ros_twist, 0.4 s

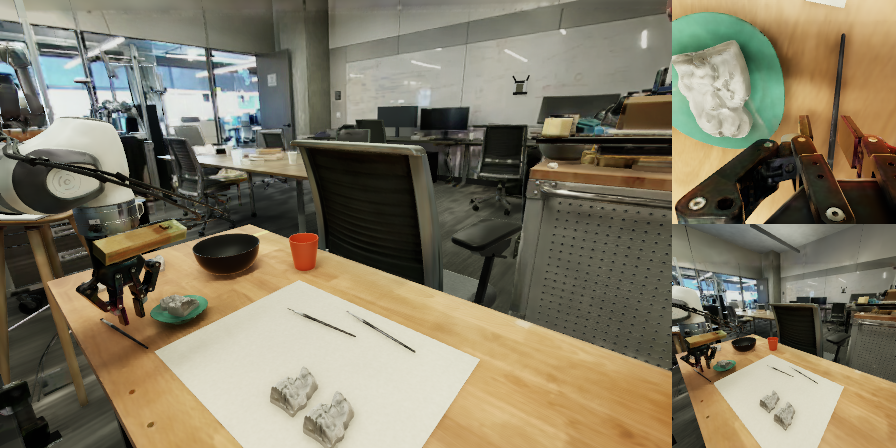R 379 181 42, 1 0 -100, -98 -19 -1, 22. Camera 240 -468 387, 70 64 -31, 67 -74 -2

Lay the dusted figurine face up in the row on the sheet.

twist: {linear: {x: 0.116, y: -0.020, z: 0.048}, angular: {x: 0.01, y: -0.01, z: 0.21}}
gripper: {position: 0.022}
